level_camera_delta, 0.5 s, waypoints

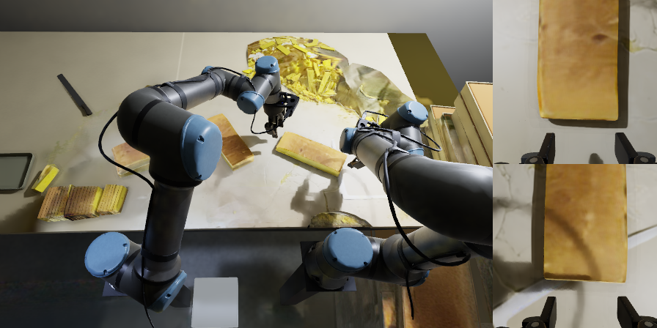R 421 908 565, -23 97 10, 44 1 90, 58. L 144 910 700, 23 97 -12, -43 -1 -90, 58. Camera 988, 2 86 51, 100 -2 0

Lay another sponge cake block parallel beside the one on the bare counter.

R501521502501502500501 L503521507500502500501
